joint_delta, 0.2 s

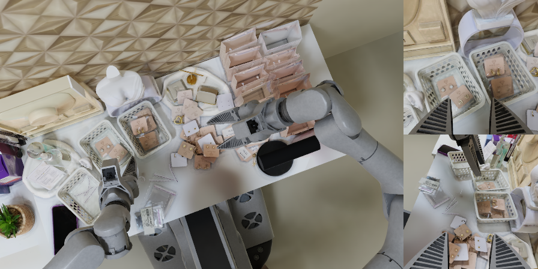R joints -34 -67 -37 -110 25 -31 78, 507 -133 232, 11 64 -76, 98 4 17, 63. L joints -18 66 110 -132 -137 22 63, 532 151 147, 52 -7 -85, -17 -99 -1, 57. Camera 388 -42 1386, 11 -4 -99, -35 -94 0

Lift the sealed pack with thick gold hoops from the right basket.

R541480448500528511479499 L471290532686411480507499
